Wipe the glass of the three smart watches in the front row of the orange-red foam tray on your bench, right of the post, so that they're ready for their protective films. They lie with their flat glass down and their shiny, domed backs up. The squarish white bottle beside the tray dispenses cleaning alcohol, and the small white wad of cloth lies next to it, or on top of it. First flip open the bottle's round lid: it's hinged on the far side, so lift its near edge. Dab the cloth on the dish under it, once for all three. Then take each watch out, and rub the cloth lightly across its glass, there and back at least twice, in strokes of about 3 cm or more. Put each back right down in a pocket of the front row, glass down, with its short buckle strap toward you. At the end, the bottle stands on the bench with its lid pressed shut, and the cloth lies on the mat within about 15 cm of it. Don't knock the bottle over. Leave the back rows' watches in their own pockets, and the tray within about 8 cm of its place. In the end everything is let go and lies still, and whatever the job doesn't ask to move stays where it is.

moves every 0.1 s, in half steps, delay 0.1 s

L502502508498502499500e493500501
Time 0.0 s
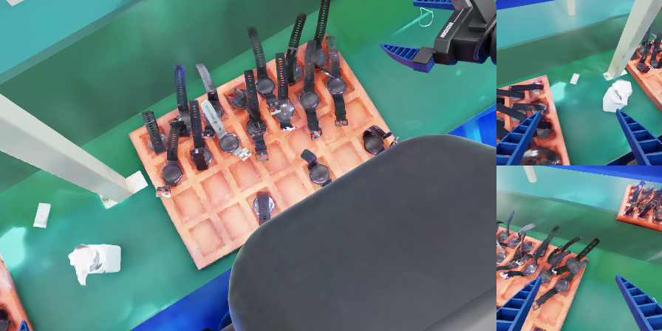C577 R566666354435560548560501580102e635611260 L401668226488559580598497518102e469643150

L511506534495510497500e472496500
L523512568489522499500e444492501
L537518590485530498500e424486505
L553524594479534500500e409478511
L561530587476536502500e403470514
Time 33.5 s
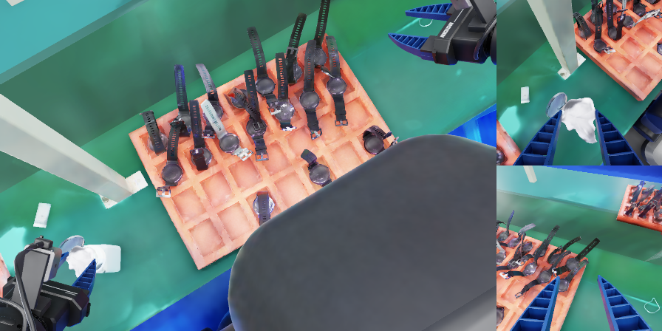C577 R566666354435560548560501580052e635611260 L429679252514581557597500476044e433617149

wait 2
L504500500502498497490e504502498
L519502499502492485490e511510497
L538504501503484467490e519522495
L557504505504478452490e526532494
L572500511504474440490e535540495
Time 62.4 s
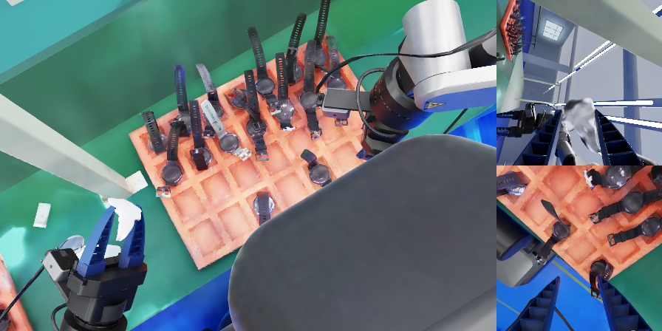C577 R551687306493600495525507597052e615592308 L458643270529469590452413486044e470646154

R445496471500492500500e444516542
R455496474502492497500e440508542
R463494479503490495500e439500539
R473492487506490494500e442494534
R482492492508492493500e448490528
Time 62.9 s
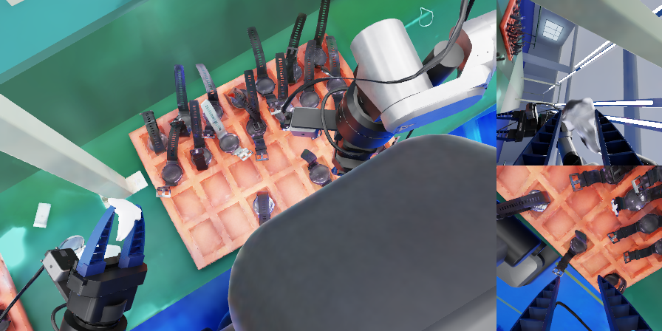C577 R539686298496600495520505598052e601595317 L458643270529469590452413486044e470646154

R488494498508492493500e455488523
R493496501507492495500e466488515
R496498502504496498500e479492509
Re491496504
hold
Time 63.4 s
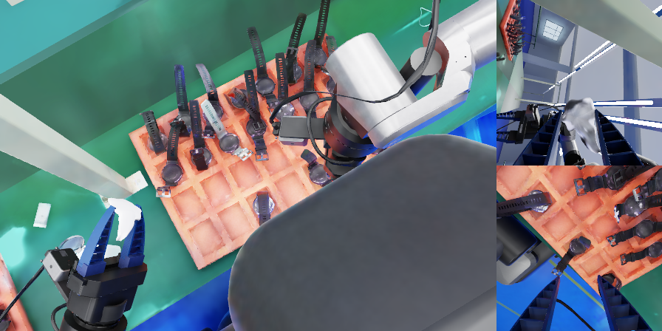C577 R538685298499600500516500599052e594593321 L458643270529469590452413486044e470646154

hold
hold
hold
R497516501e492510502
R491558504500504500500e484532505
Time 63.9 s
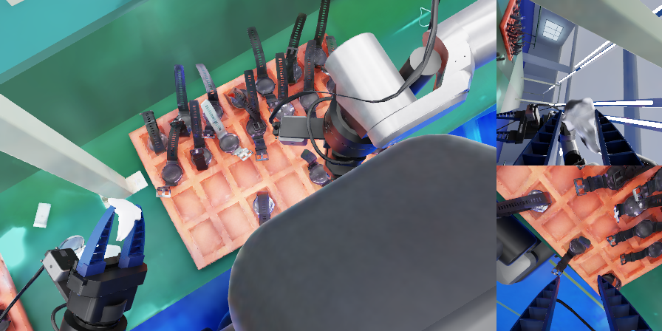C577 R538685298499600500515500599052e593594321 L458643270529469590452413486044e470646154

R492606502e475556504
R506632494e472570500
R519626488e478566494
R521588487498500495500e485546494
R514538492e493520496
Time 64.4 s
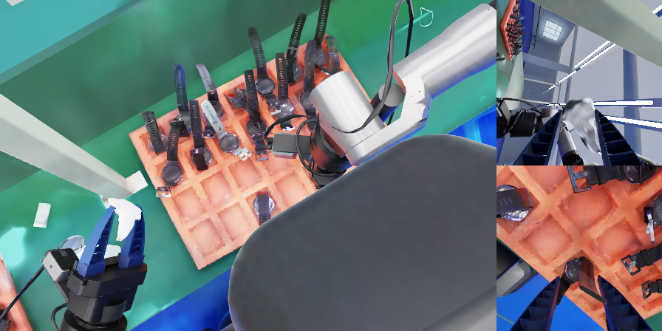C577 R537711298499600500517500599052e587606322 L458643270529469590452413486044e470646154

R504508498
hold
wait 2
R502504501
R502508501
R502510501
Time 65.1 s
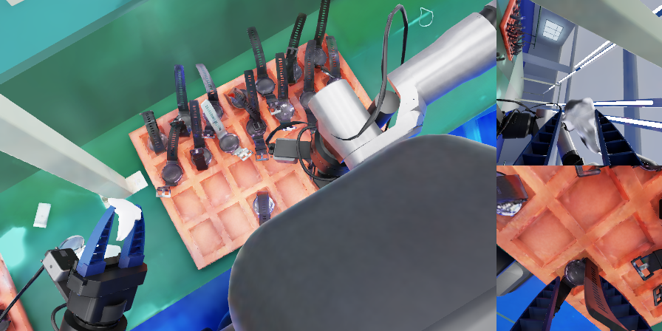C577 R538715298500600500517500599052e586609321 L458643270529469590452413486044e470646154

R500510500
R500510500
R500510500
R501510498
R501508498
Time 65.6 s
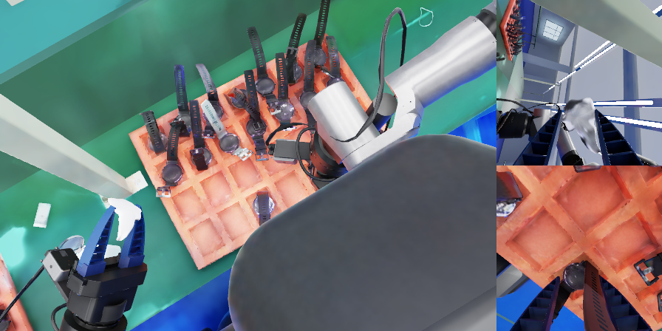C577 R538717298500600500517500599052e586610321 L458643270529469590452413486044e470646154

R500508500
R500508500
R500508500
R500510500
R500510500
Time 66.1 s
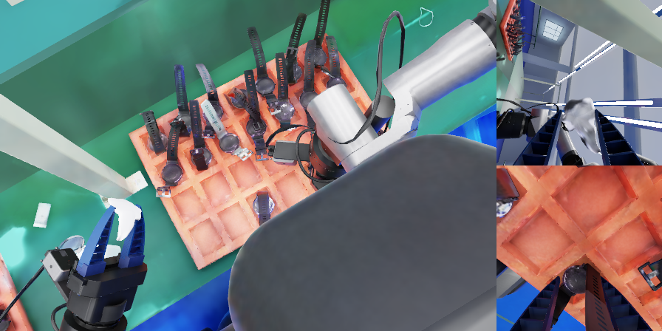C577 R538719298500600500517500599052e586611321 L458643270529469590452413486044e470646154

R501508498
R501504498
hold
hold
hold
R500502500500498500460
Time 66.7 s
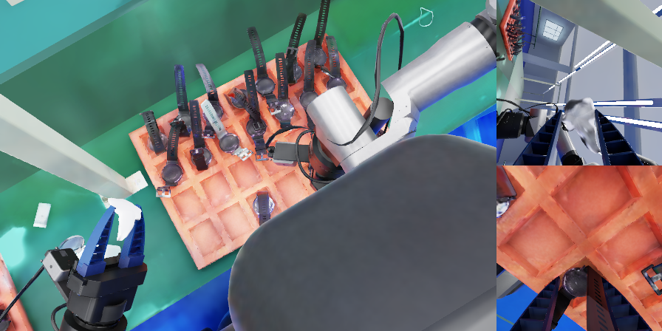C577 R538720298500600500517500599052e585612320 L458643270529469590452413486044e470646154

R500500500500500500460
R502500501500500500460
R500500500500500500460
R500500500500500500460
hold
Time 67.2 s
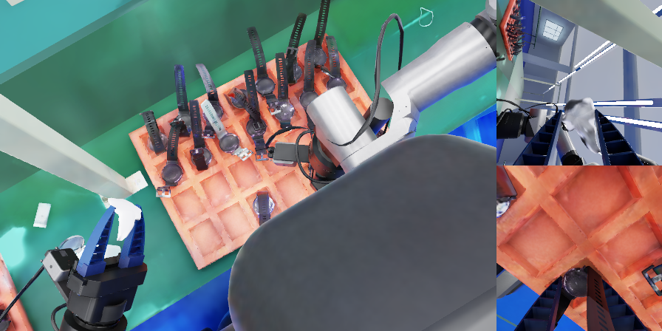C577 R538720298500600500517500599045e586611321 L458643270529469590452413486044e470646154

hold
R500486500
R500470500
R496434502
R494408503
R492396507
R493396505
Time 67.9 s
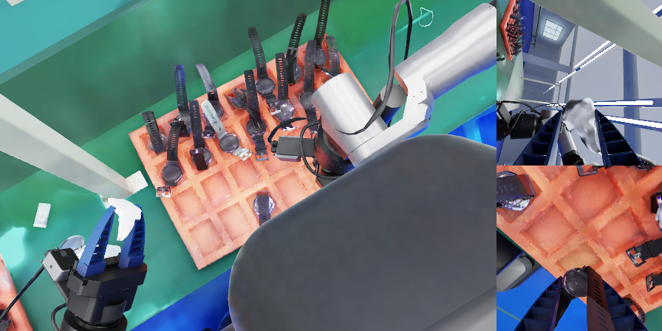C577 R539706297502600499517501599045e588604322 L458643270529469590452413486044e470646154

R492398507
R492398507
R492438507
R492478507e500476500
Re497488501
